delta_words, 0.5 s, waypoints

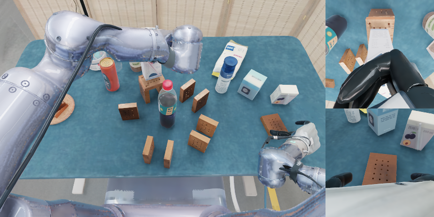R 418 659 334, -25 61 75, 95 0 32, 93, tips -15 77 133, -22 157 138, -27 79 86, -39 82 70, -56 79 65. L -52 496 523, 24 97 9, -40 1 92, 33, tips 8 97 112, 28 128 139, 30 80 88, 41 82 68, 57 79 64. Camera 712, -1 84 54, 100 2 0

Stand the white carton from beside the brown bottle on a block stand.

R left 3 down 26 away 1 tipaway 0 close 1t500500500i500500500 L down 12 tipaway 0 close 33t500500500i500500500
